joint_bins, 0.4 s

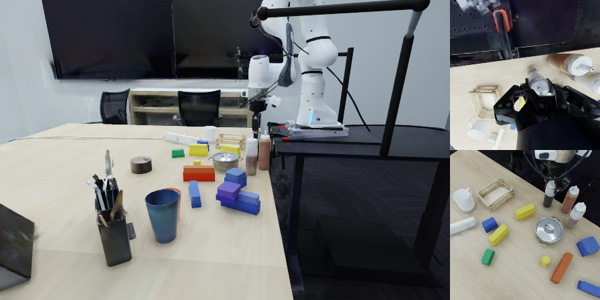R joints 16 12 12 -162 -35 173 68, 276 200 133, 0 -2 -100, 11 99 -2, 49. Camera 282 1336 430, 12 -94 -31, -99 -12 0

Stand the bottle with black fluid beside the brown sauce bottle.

129 128 127 127 128 128 128 26
